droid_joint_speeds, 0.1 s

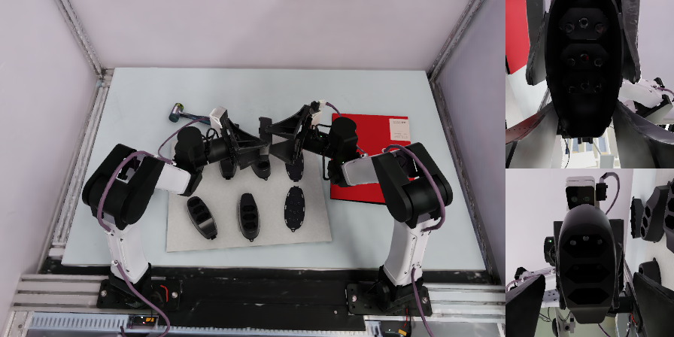R joints 21 112 50 62 -47 89, 367 -12 170, 38 93 -1, 0 -1 -100, 87. L joints -23 110 43 67 45 -90, 336 10 171, 37 -93 1, -1 1 100, 51. Camera -160 21 945, 49 1 -87, 2 -100 0

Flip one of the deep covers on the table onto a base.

[0.00, 0.00, 0.00, 0.00, 0.00, 0.00, 0.07, 0.00, 0.00, 0.00, 0.00, 0.00, 0.00, 0.90]
